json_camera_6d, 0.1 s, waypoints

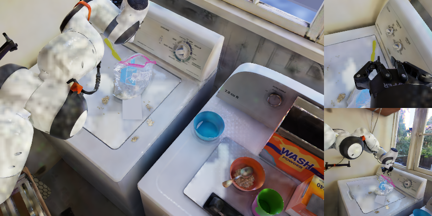R -162 -328 1148, -26 1 97, 84 -49 23, 46. Camera 934, 0 -54 -84
{"arm": {"position": [-0.162, -0.328, 1.148], "rotation": [-0.473, -0.874, -0.112, 0.843, -0.486, 0.230], "gripper": 0.046}}

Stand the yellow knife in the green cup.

{"arm": {"position": [-0.240, -0.349, 1.179], "rotation": [-0.354, -0.929, -0.108, 0.876, -0.370, 0.310], "gripper": 0.046}}
